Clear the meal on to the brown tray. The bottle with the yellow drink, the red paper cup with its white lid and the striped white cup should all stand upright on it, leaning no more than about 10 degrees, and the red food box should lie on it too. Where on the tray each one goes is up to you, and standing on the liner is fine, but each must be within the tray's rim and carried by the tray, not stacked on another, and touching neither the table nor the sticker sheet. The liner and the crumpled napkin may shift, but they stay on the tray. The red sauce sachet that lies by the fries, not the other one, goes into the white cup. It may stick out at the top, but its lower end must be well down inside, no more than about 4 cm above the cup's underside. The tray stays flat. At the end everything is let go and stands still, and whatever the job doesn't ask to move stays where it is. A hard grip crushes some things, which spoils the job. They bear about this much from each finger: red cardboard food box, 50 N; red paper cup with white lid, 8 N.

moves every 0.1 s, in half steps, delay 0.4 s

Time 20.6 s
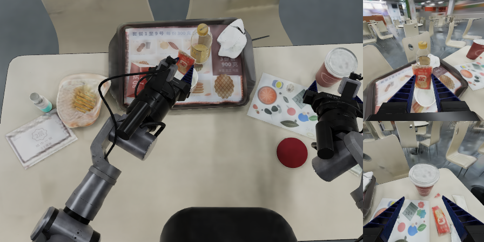C576 R611758344522553582597500474101e616697229 L507748357549531582586500449044e443715242

R518518552498500499495 L501544498
R514514541498500499495 L501524498
R513508533501500498495 L500508500
R505508514500500500495 L500500500501502498516
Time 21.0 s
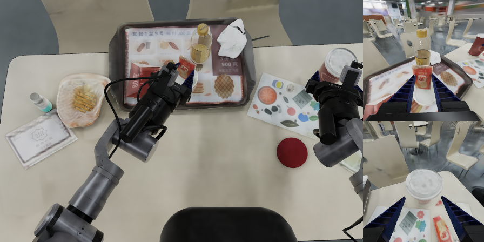C576 R613760354522553582597500474096e613697237 L507758357549531582586500449045e444715243

R503502502498500499495 L500500500500502500516
R500502500498498499495 L494502501499500502509
R500500500500500500495
R500500500500500500495
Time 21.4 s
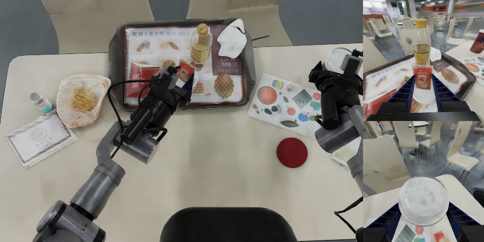C576 R616763361522552582597500474089e610697244 L508762357549531582586500448048e445714244

R498500499500500500495
R498500499500500500495
R501502498500500500495
hold
